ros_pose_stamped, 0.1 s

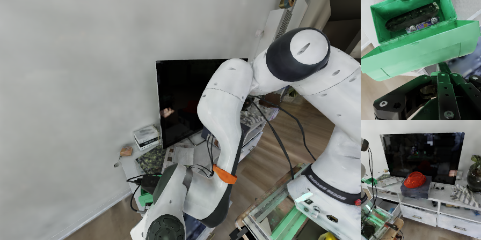R 535 -261 582, -10 -49 -87, -90 42 -14, 0. Camera 579 -36 1157, -40 -75 -53, -89 45 4
pose: {position: {x: 0.5350, y: -0.2611, z: 0.5819}, orientation: {x: 0.504, y: -0.824, z: 0.191, w: 0.176}}
gripper: {position: 0.0000}

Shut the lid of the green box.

pose: {position: {x: 0.5336, y: -0.2676, z: 0.6038}, orientation: {x: 0.485, y: -0.861, z: 0.120, w: 0.092}}
